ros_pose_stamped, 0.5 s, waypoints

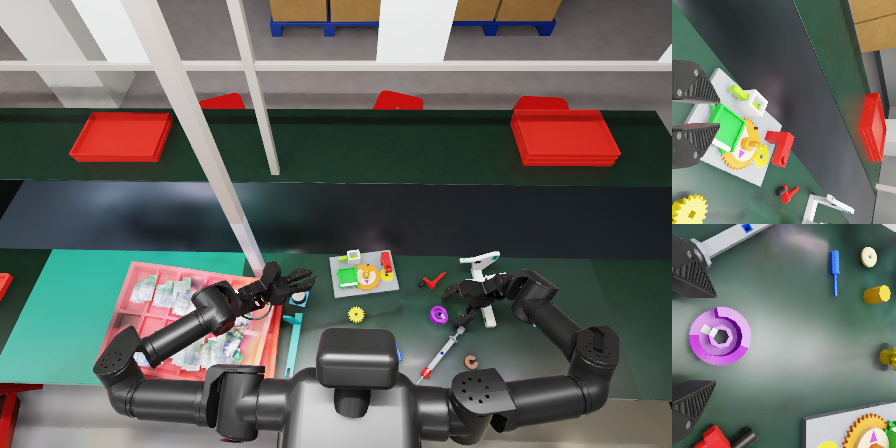R 361 -337 49, -8 49 -87, 99 17 0, 79. L 421 137 174, 55 -65 -53, -77 -64 0, 19. Camera -89 12 1319, 53 3 -85, 3 -100 -2
right_pose: {position: {x: 0.3608, y: -0.3369, z: 0.0493}, orientation: {x: -0.624, y: -0.738, z: -0.167, w: 0.195}}
right_gripper: {position: 0.0787}
left_pose: {position: {x: 0.4213, y: 0.1369, z: 0.1740}, orientation: {x: 0.792, y: -0.371, z: 0.440, w: 0.204}}
left_gripper: {position: 0.0192}

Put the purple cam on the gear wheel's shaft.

right_pose: {position: {x: 0.3552, y: -0.3108, z: 0.0165}, orientation: {x: -0.622, y: -0.739, z: -0.166, w: 0.198}}
right_gripper: {position: 0.0800}
left_pose: {position: {x: 0.4212, y: 0.1370, z: 0.1737}, orientation: {x: 0.792, y: -0.371, z: 0.440, w: 0.204}}
left_gripper: {position: 0.0196}
